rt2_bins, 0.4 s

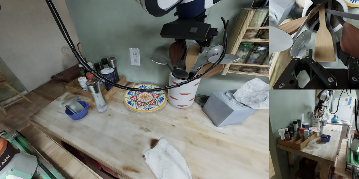R 646 -472 290, 50 -15 -85, 29 96 0, 68. Camera 104 -494 448, 68 43 -59, 48 -87 -8

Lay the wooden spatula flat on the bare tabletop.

0 128 128 128 128 128 127 213
